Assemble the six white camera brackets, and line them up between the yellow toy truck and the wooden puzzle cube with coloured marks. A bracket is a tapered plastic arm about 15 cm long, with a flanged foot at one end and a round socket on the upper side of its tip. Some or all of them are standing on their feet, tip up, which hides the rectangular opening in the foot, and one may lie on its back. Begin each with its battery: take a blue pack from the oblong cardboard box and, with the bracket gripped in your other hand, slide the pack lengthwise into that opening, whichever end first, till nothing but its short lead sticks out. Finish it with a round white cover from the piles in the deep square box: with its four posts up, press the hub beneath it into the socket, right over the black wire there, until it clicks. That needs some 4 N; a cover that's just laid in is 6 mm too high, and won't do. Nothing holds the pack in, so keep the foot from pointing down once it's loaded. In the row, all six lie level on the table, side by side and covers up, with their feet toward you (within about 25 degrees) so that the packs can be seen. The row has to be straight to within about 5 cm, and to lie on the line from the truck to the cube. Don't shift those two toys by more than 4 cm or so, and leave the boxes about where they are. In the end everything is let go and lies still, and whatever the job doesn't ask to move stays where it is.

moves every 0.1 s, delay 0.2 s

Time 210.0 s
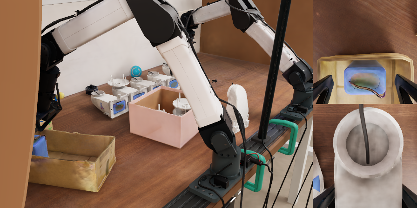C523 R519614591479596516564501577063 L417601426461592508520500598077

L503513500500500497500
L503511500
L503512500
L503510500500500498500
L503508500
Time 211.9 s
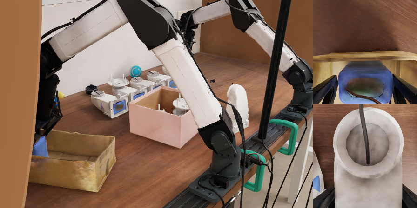C523 R519614591479596516564501577063 L418607426465593507520500598066

hold
hold
L500499501500500500460
L500499501500500501460
L499499500500500501460
L500499500500500500460
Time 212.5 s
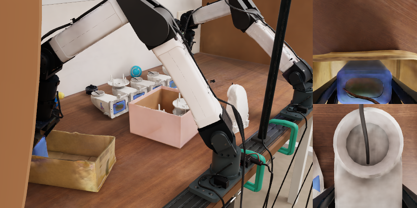C523 R519614591479596516564501577063 L418607426465593507520500598057

L500499500500500500460
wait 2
L499488500501500503490
L499477500501500506490
R500506500 L501466500501500506490
R500511500 L503454500501500507490
R501515499 L503442500501500507490
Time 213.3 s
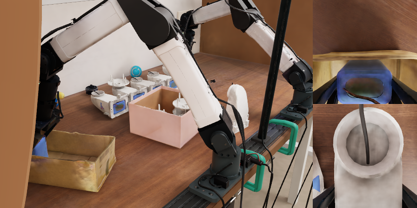C523 R519614591479596517564501577063 L418607425465593507520500598057

R503518497 L500433500501500509490
R503514497 L497429501502501509490
R503510498 L493426503502501510490
R502505498499500500520 L499428511502504510490
R502504498499500500520 L505431519502508511490
